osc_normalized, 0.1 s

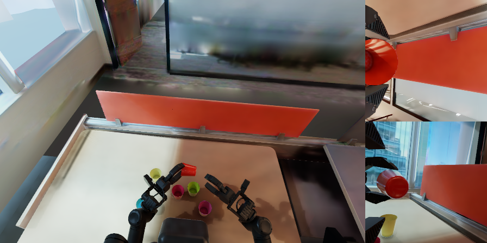R 421 -93 273, 58 81 -7, 5 -12 -99, 108. L 473 23 261, 76 -64 -6, 5 -3 100, 77. Camera -43 2 1241, 66 4 -75, 9 -100 3

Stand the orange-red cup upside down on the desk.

[0.025, 0.039, 0.000, 0.047, 0.055, -0.040, -1.00, 0.036, 0.035, 0.013, -0.001, 0.012, 0.008, -0.15]
